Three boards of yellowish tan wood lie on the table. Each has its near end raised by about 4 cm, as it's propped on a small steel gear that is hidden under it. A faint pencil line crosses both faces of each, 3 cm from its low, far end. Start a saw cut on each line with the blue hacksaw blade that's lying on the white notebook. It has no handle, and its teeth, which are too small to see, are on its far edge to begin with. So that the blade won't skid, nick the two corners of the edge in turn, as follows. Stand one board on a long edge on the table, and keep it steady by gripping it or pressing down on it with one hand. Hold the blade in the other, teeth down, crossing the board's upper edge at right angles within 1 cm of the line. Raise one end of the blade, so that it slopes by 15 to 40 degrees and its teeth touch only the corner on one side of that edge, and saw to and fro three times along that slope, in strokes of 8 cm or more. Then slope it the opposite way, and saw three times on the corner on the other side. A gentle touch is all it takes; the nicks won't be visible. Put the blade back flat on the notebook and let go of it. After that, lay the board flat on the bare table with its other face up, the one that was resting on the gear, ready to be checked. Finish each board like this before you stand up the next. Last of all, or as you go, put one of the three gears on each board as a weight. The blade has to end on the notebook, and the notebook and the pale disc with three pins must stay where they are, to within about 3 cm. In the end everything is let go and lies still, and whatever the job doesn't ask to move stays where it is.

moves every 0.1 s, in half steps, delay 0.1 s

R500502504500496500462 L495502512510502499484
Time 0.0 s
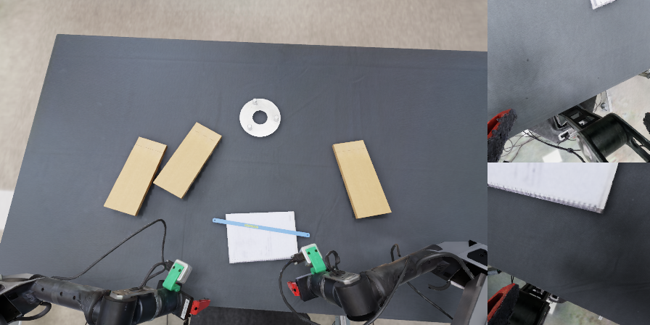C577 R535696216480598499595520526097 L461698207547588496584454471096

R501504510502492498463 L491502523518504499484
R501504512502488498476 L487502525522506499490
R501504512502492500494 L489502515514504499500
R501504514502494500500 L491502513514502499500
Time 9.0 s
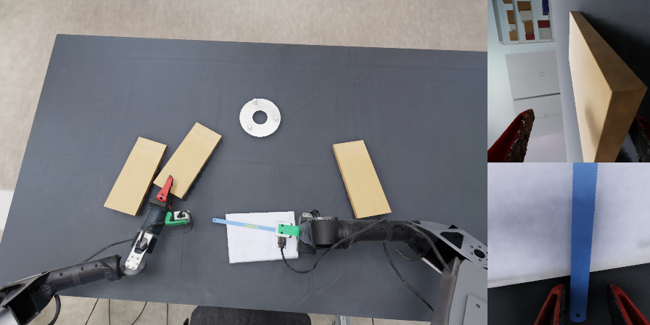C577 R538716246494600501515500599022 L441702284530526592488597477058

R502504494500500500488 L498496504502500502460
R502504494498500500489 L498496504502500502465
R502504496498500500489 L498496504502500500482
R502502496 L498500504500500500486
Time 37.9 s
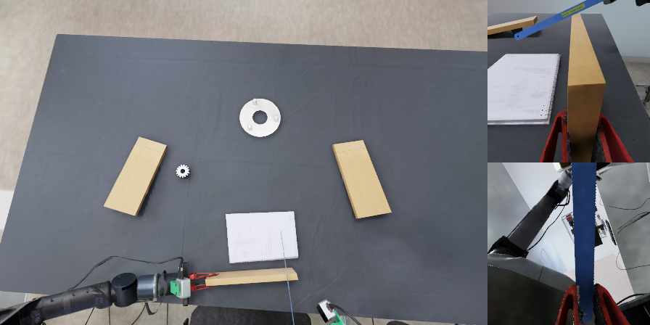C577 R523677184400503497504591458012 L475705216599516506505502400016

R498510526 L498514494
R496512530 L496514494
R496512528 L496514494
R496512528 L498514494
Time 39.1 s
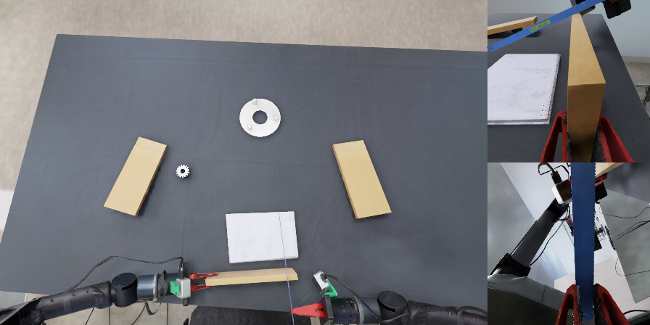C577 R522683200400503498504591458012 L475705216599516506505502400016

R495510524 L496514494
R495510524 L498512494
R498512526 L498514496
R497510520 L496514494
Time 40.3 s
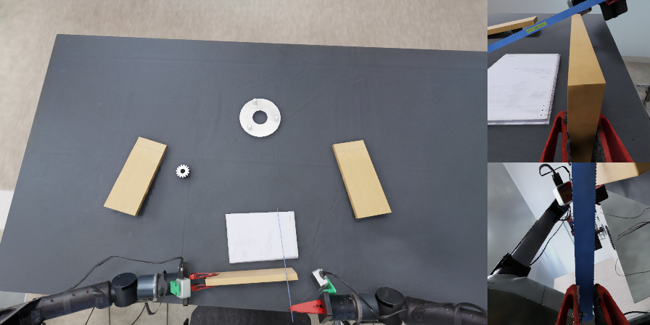C577 R522683200400502497503591459013 L475705216599516506505502400016

R502490468 L498514494
R502492472 L498514494
R504494472 L496514494
R502494470 L496514494
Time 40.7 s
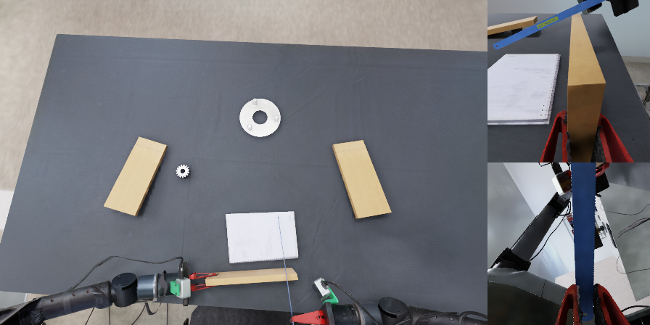C577 R522681195400502497503591458013 L475705216599516506505502400016

R502492468 L498514494
R504490466 L498514494
R504490468496500498500 L496514494
R504490468 L496514494496496504490
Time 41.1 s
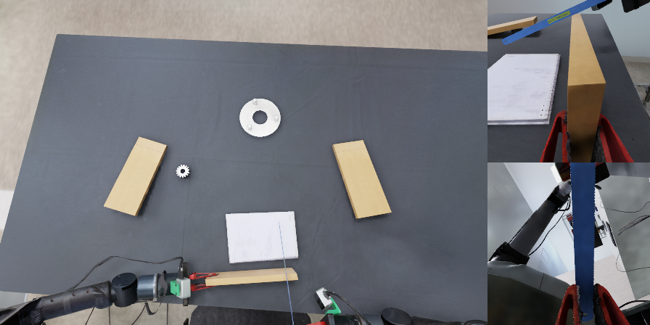C577 R522679189400502497503591458013 L475705216599516506505502400016

R502492472 L496514494
R502492472 L498514494
R502490472 L496514494
R501492478 L496514494
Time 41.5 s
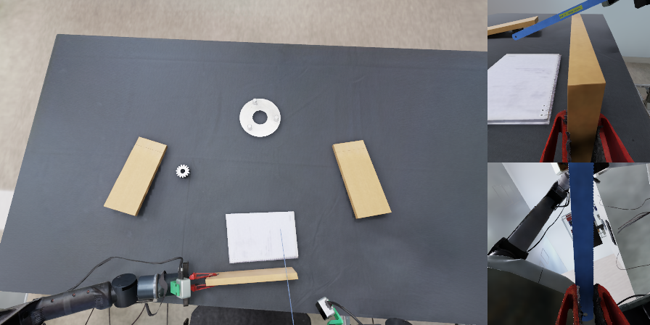C577 R523677184400503497504591458013 L475705216599516506506502400016

R500502500 L496514494
R497508518498500502500 L496514494
R497508518 L496514494
R495510522 L496514496
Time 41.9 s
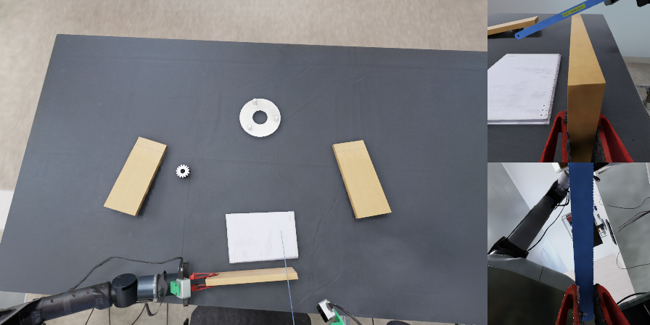C577 R523677184400503497504590457013 L475705216599516506506502400016

R495510524 L496514494
R496512530 L496514494
R496512530 L496512496
R496512530 L496512496
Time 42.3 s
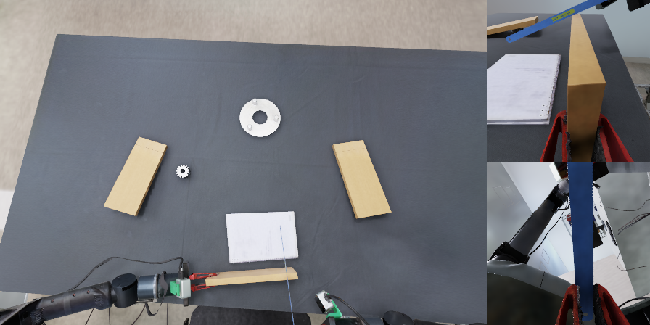C577 R523679190400503497504590457013 L476705216599516506506502400016

R496510530 L496512496
R495508524 L496512496
R495510524 L496512496
R496510526 L496512496
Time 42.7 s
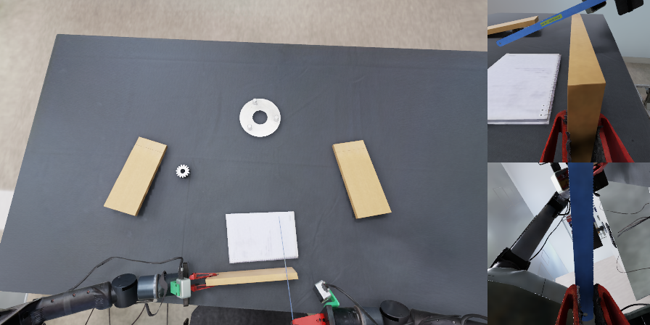C577 R522681195400503497504590457013 L476705216599516506506502400016

R496512530 L496512496
R496512530 L496514496
R496512530 L496512496
R496512530 L496512496
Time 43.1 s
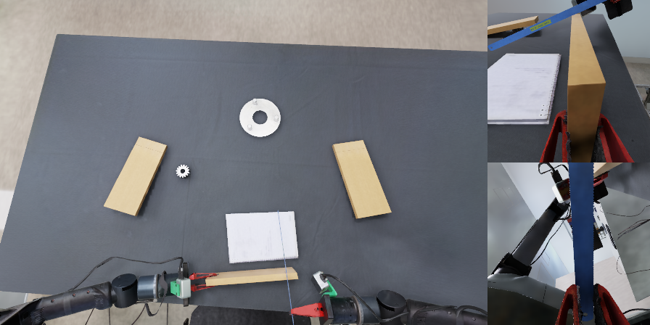C577 R522683200400503497504590457013 L476705216599516506506502400016

R495510524 L496512496
R495510524 L496512496
R498512526 L496512496
R497510520 L496512496
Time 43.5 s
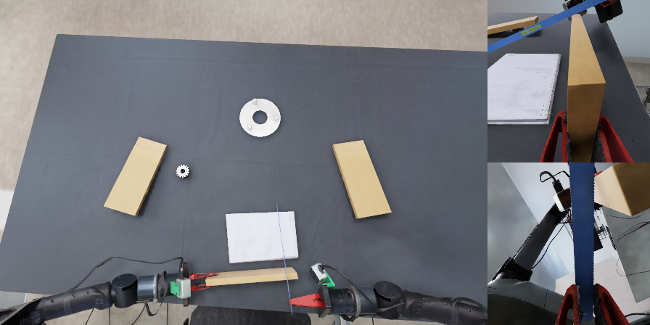C577 R522685205400502497504590457013 L476705216599516506506502400016

R500504498 L496512496
R503498480498502498500 L496512496
R503498478 L496514496
R502494474 L496512496
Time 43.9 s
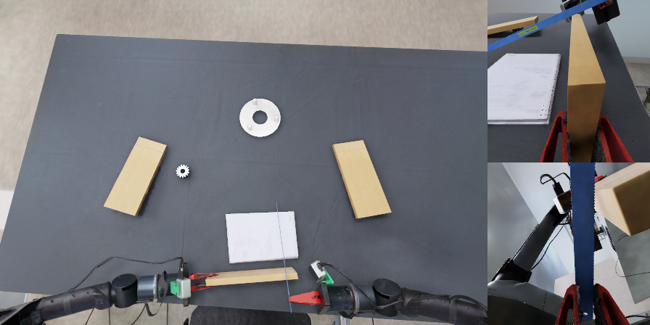C577 R521685204400503497504591458013 L476705216599516506506502400016

R502494472 L496512496
R504492468 L496512496
R504492468494500500500 L496512496
R504492468 L496512496
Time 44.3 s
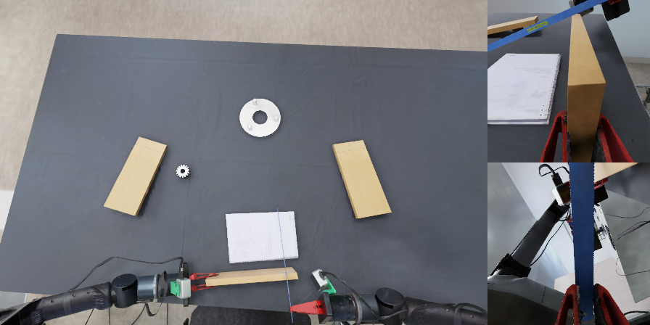C577 R522683199400502497503590457013 L476705216599516506506502400016

R504492468 L496512496
R502494472 L496512496
R502494472 L496512496
R502492470 L496512496
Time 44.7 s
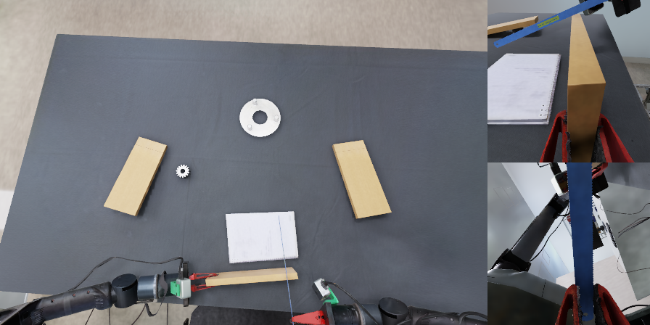C577 R522681194400502497503590457013 L476705216599516506506502400016

R504490468 L496512496
R504490468 L496512496
R504492468 L496512496
R502492468 L496512496
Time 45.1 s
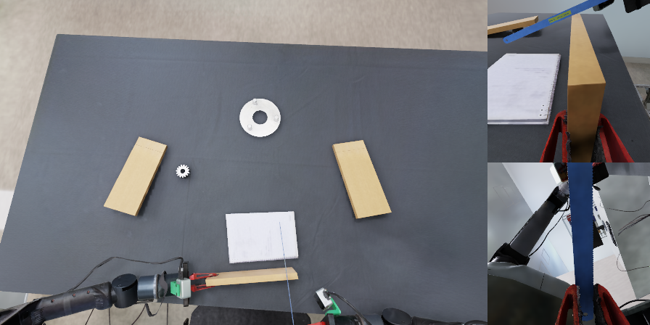C577 R523679188400502497503590457013 L476705216599516506506502400016

R502494474 L496512496
R502490474 L496512496
R502488472 L496512496
R501492478 L496512496
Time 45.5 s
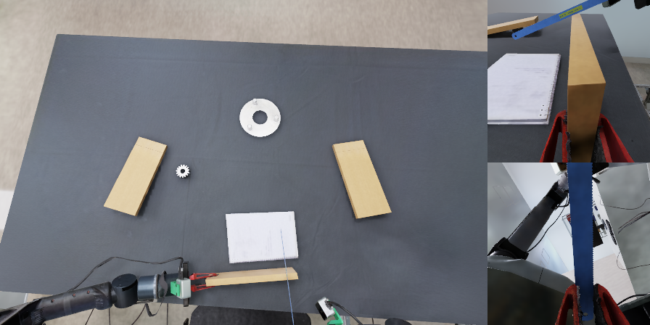C577 R523677183400502497503590457013 L476705216599516506506502400016

R500502500 L496512496
R497508518 L496512496
R497508520 L496512496
R497510522 L496512496
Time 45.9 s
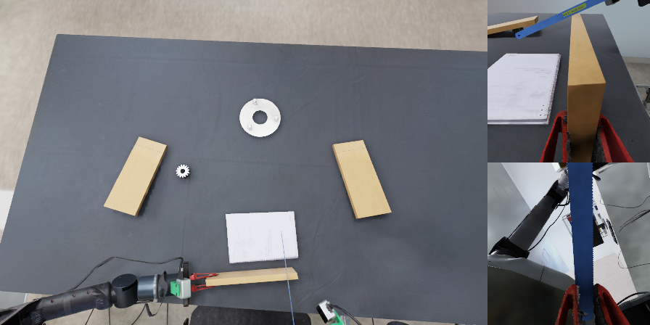C577 R523677184400503497504590456013 L476705216599516506506502400016

R498512526 L496512496
R496514530 L496512496
R496512530 L496512496
R496512530 L496512496
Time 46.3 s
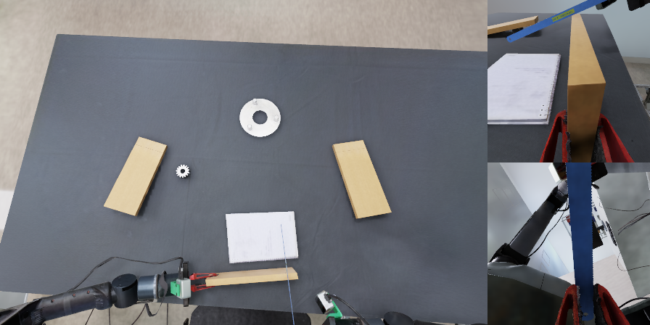C577 R523679190400503497504590456013 L476705216599516506506502400016

R496512530 L496512496
R495510524 L496512496
R495510524 L496512496
R496512528 L496512496
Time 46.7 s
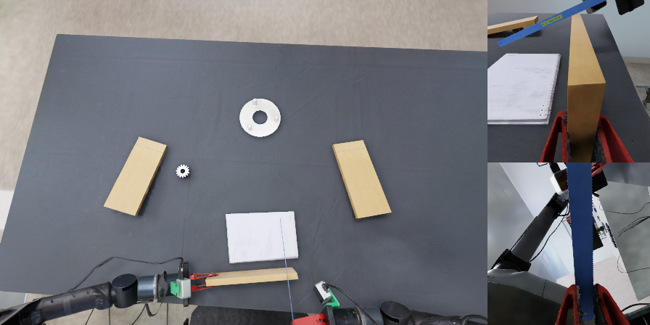C577 R522681195400503497504590456013 L476705216599516506506502400016

R496514530 L496512496
R496512530 L496512496
R496512530 L496512496
R496512530 L496512496
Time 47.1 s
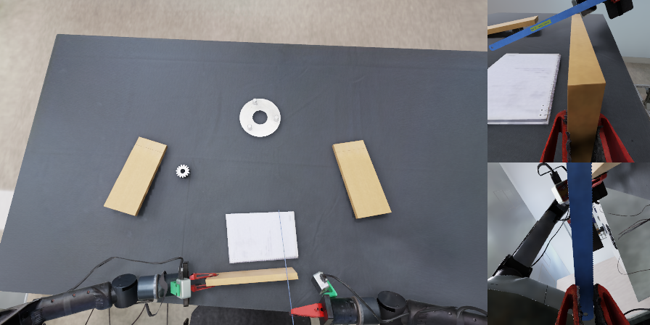C577 R522683200400503498504590456013 L476705216599516506506502400016

R496510526 L496512496
R495510522 L496512496
R497510520 L496512496
R497512520 L496512496
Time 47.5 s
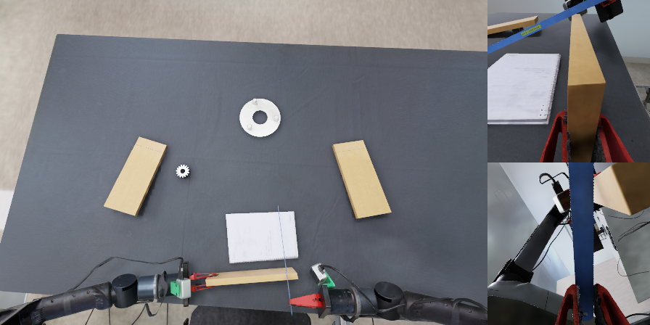C577 R521685205400503497504590456013 L476705216599516506506502400016

R499508514 L496512496
R498504504 L496512496
R498502500496500500500 L496512496
R499472510506500502500 L496512496
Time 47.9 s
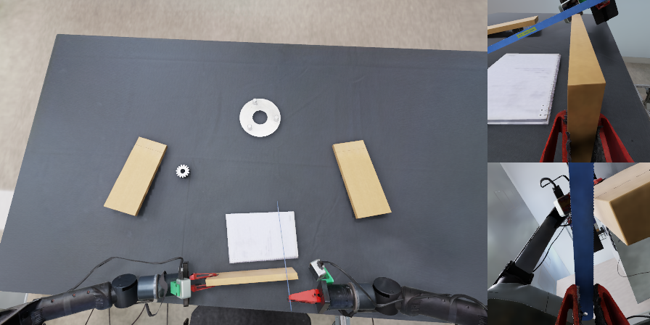C577 R521685206400503497504590456013 L476705216599516506506502400016

R499442518514500501500 L496512496
R499452514512500501500 L496512496
R502484508 L496512496
L496512496
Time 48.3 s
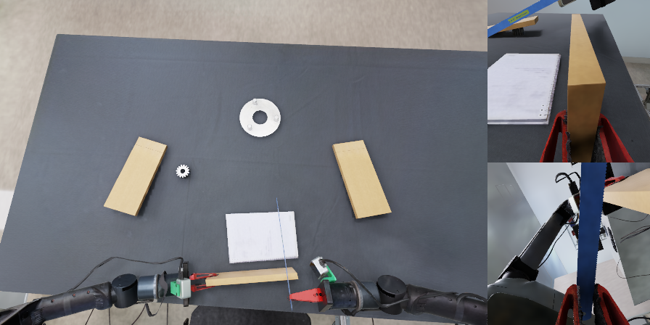C577 R521678208400502497503592461012 L476705216599516506506502400016

L496512496
L496512496
L496512496
L496512496
L496512496
R504498508510490495490 L496512496
R507496516521478489490 L496512496
R508494526529474484489 L496512496
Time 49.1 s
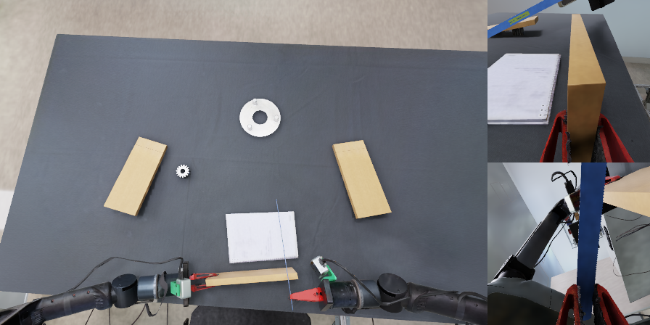C577 R522678209401506491509594466012 L476705215599516506506501400016

R508496530531476484489 L496512498
R508498528531476484489 L496512498
R508500528531474482490 L496512498
R510502529531474482490 L496512498
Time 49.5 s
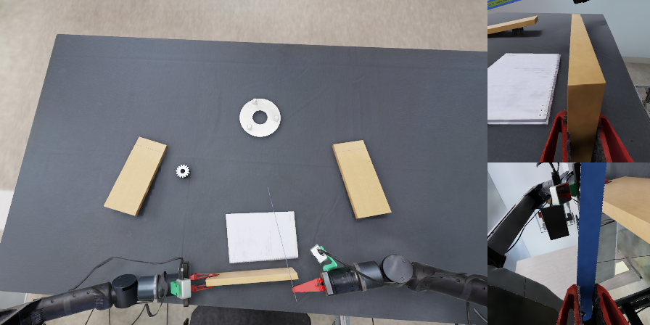C577 R524679213404520478523596485012 L476705215599516506506501400016

R508502530531474482490 L496512498
R508504530529476480490 L496512498
R508506530529474482490 L496512498
R508508530529474482490 L496512498
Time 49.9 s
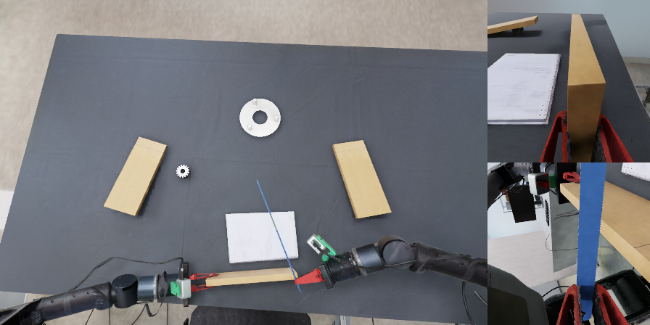C577 R526681218415540466538592512012 L476705215599516506506501400016

R506510530529474482490 L496512498
R506510528527474482490 L496512498
R506512528527476482490 L496512498
R503506520517484489490 L496512498
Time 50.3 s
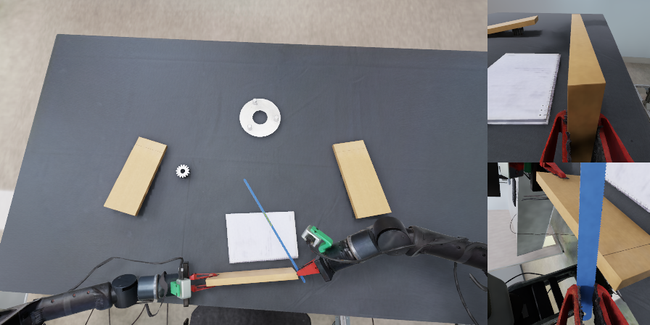C577 R528684222426555462545583532012 L476705215599516506506501400016

R503506518517484489490 L496512498
R507514522521482485490 L496512498
R503510518517484489490 L496512498
R501510518515484489490 L496512498
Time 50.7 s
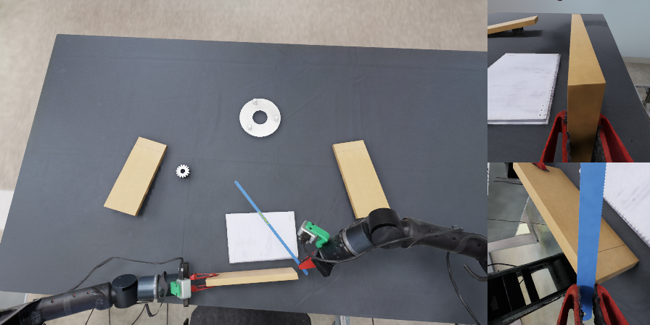C577 R530686225436566461547574548012 L476705215599516506506501400016

R505518520519482487490 L496512498
R503514520517484489490 L496512498
R503514516517484489490 L496512498
R505518520519482487490 L496512498
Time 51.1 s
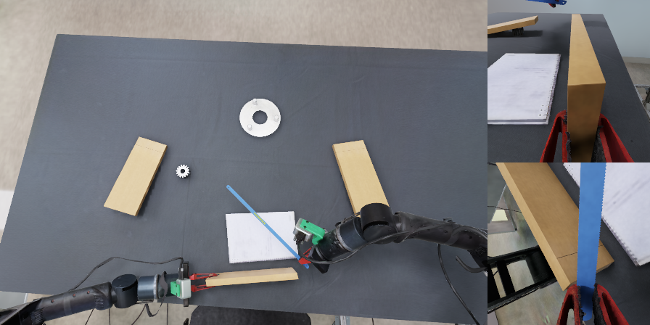C577 R531689229446576463547564561012 L476705215599516506506501400016

R503516518517484487490 L496512498
R501516516517484489490 L496512498
R503518518517482487490 L496512498
R505518518517482487490 L496512498
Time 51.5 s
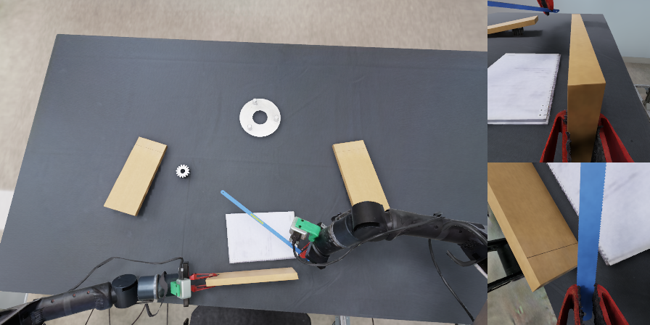C577 R533693232457584468545551573012 L476705215599516506506501400016

R501520518517482489490 L496512498
R503522518517482489490 L496512498
R503522516517482489490 L496512498
R503524516517482489490 L496512498
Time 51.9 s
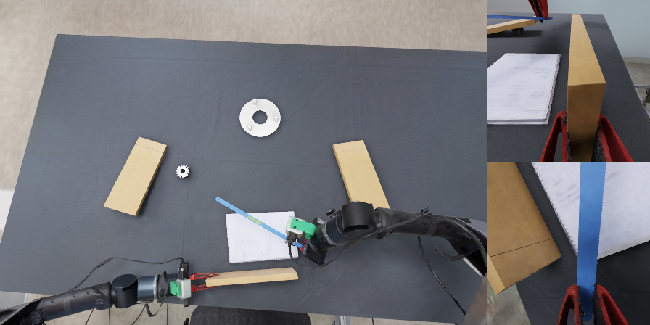C577 R535698237470592476539535585012 L476705215599516506506501400016

R503526512515482487490 L496512498
R503526512515482487490 L496512498
R498516504510488493490 L496512498
R498518504510490493490 L496512498
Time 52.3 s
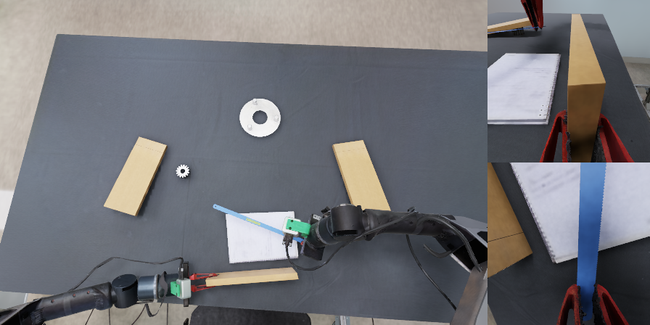C577 R536702240479596482532524591012 L476705215599516506506501400016

R505522512513486489490 L496512498
R503526510515482489490 L496512498
R498518504510488493490 L496512498
R498520502508490494490 L496512498
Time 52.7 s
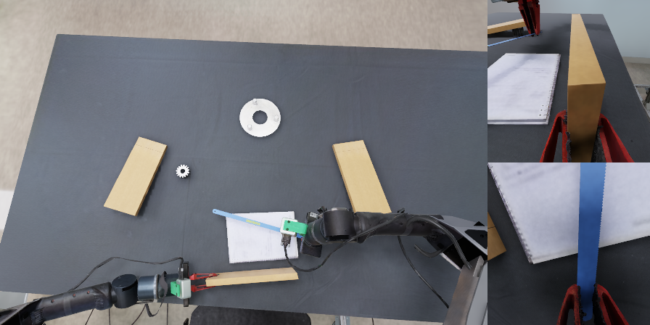C577 R538706243487599490526513596012 L476705215599516506506501400016

R500522508511488491490 L496512498
R500524508511488491490 L496512498
R500526504510488493490 L496512498
R500530504508490494490 L496512498
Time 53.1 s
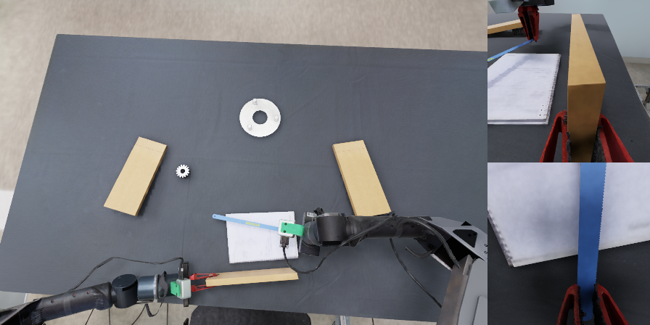C577 R538710245493600497519504598012 L476705215599516506506501400016

R498524500504494496490 L496512498
R498524498 L496512498
R498524500502498500490 L496512498
R500522498 L496512498
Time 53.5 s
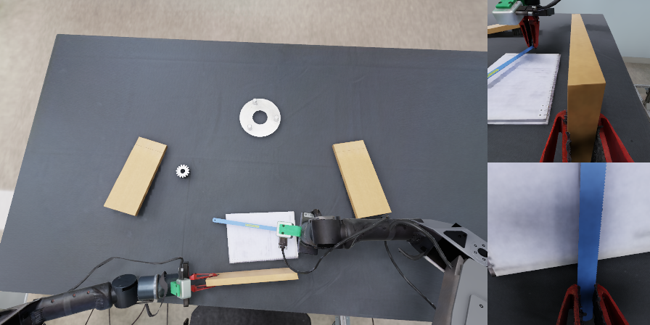C577 R539714246495600500515501599012 L476705215599516506506501400016

R498512496500498500528 L496512498
R498506498500498500528 L496512498
R496502500500500500522 L496512498
R498502498500500500505 L496512498
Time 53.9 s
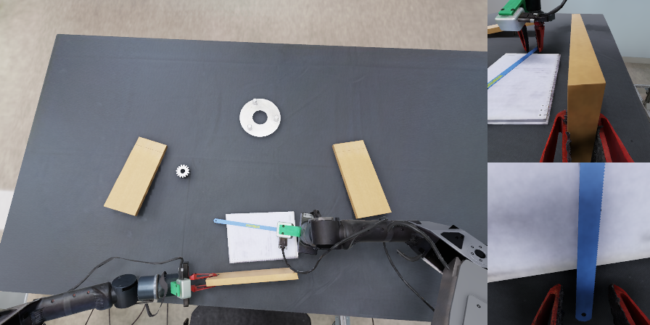C577 R539716246496600501514500599038 L476705215599516506506501400016

L496512498
L496512498
L496512498
L496512498
L496512498
R500458500 L496512498
R500416500 L496512498
R500430508 L496512498
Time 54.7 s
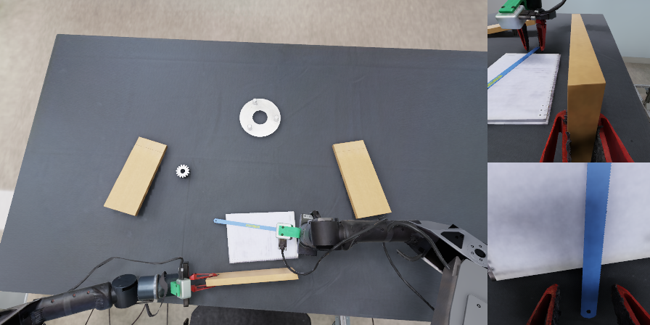C577 R538713244495600499514501599038 L476705215599516506506501400016

R503468514 L496512498
R506496502 L496512498
R506498500 L496512498
R506498502 L496512498
R506498502 L496512498
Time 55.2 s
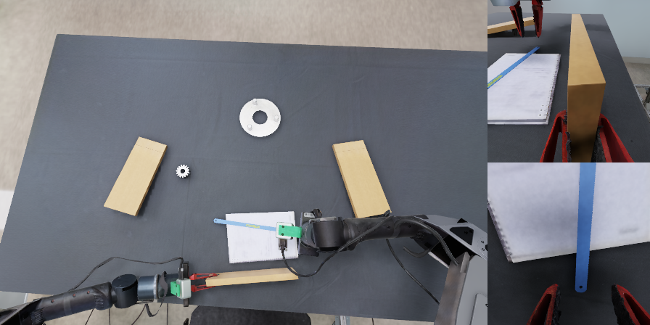C577 R537706246495600501513499599038 L476705215599516506506501400016

L496512498
L496512498
L496512498
L496512498
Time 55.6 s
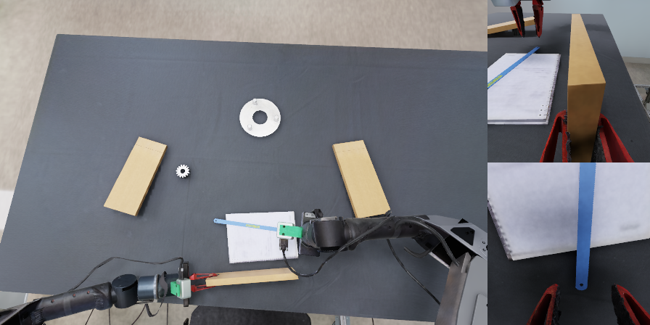C577 R538706246495600501514500599038 L476705215599516506506501400016

L496512498
L490482501496498504490
L484454501492498502490
L472440506488498499490
L463434512486496497490
L459440515482496493490
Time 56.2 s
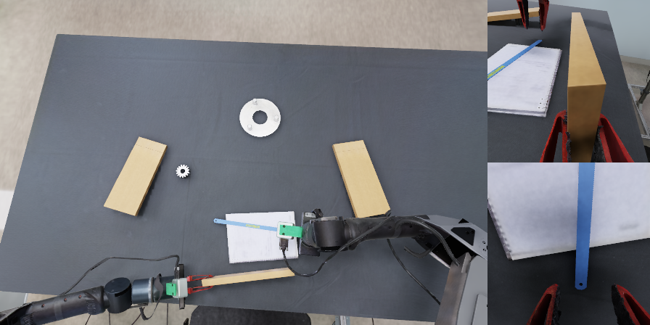C577 R538706246495600501514500599038 L472702215597521508511491401016

L457446515475496489490
L451458517469496488490
L445464519469494488490
L443468520469494490490
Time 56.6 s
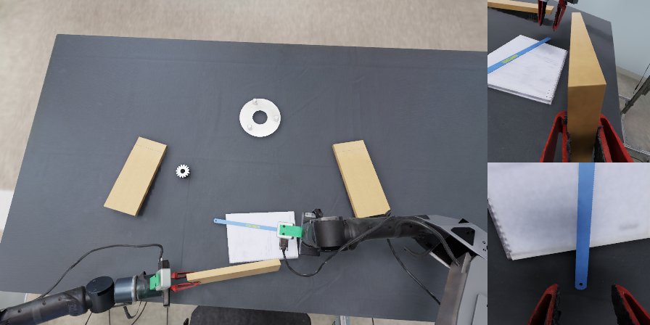C577 R538706246495600501514500599038 L461697218597520510517466407016

L445468519467494490490
L447470519469494488490
L447472519469494488490
L447474517467492488490
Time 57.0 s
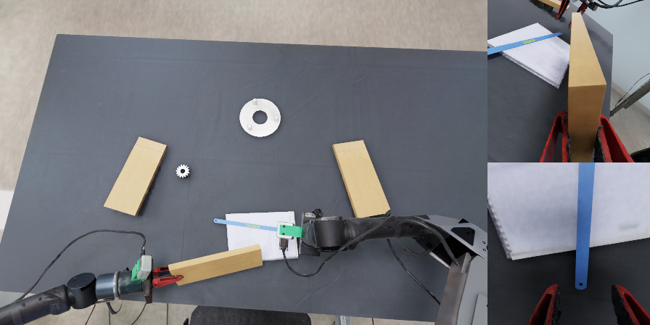C577 R538706246495600501514500599038 L452697221597520512521445419016

L447474519467492490490
L447476517467494488490
L447478519469494488490
L447480519469494488490
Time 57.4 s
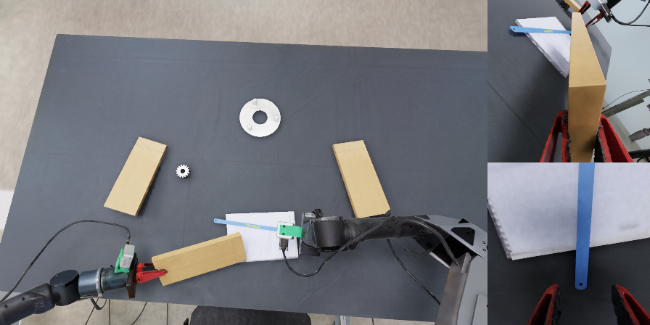C577 R538706246495600501514500599038 L439698224597521514525423441016

L447482519469494488490
L449482519469494488490
L449484521467492488490
L449484521467492488490
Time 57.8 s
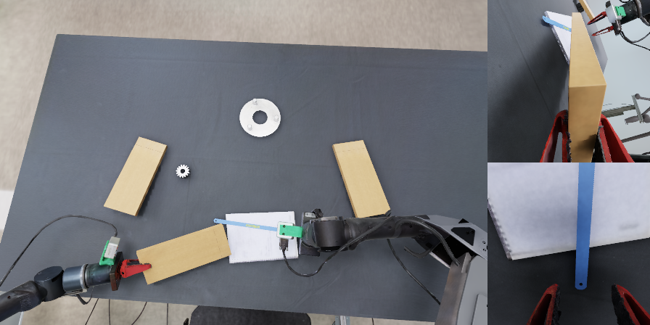C577 R538706246495600501514500599038 L429700227596522515526411462016

L449486521469494488490
L451488521471494488490
L455490521471494488490
L463494518475496487490
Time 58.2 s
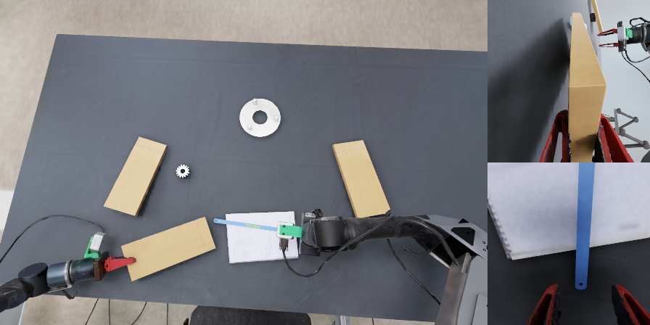C577 R538706246495600501514500599038 L416702230596523517525403492016

L471498518479496489490
L481502515485498491490
L483508513490498495490
L493502510494500496540
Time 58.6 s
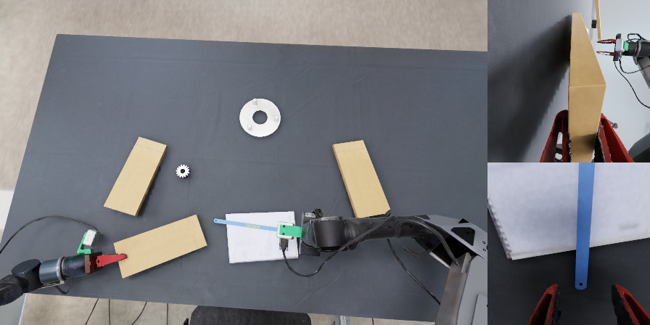C577 R538706246495600501514500599038 L411704231596521517520402504016

L498496508500500498540
L502488504504502496532
L506484502504502494512
L506484502502502494500
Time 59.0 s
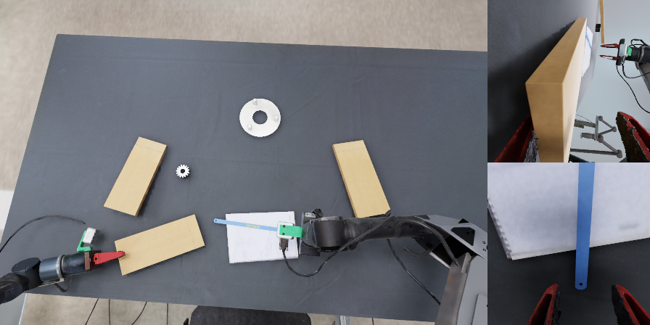C577 R538706246495600501514500599038 L410706232596523518522403507055

L506482502502502494500
L504484502
L502490502
L506496502495508510500
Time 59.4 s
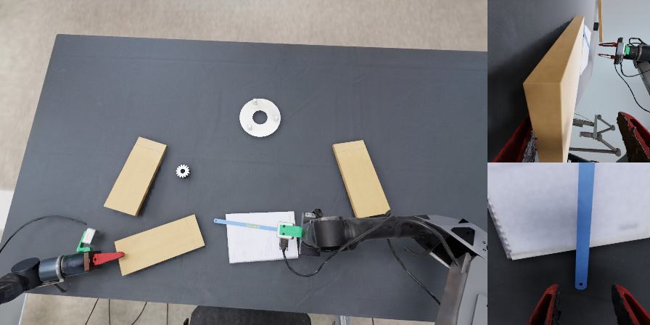C577 R538706246495600501514500599038 L410705232596521518520402507055

L506502502487514523500
L502502506490514531500
L497502512492510535500
L497502512494506536500
